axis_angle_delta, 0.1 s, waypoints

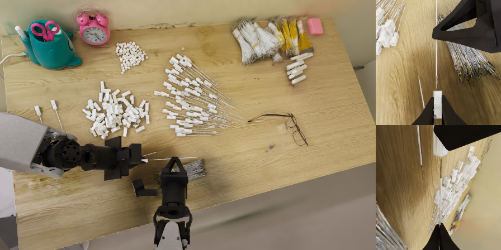R 580 -190 54, 66 56 -50, 20 51 84, 1. L 509 -129 45, 65 -51 -57, -62 -79 0, 8. Camera 407 -173 776, 35 5 -94, 72 -65 24

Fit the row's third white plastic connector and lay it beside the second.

right position: -0.2 0.2 -0.1; rotation: 0.14 0.86 0.49 0.2; gripper: 0.0
left position: 0.1 0.1 -0.1; rotation: -0.03 0.74 -0.67 0.5; gripper: 0.0
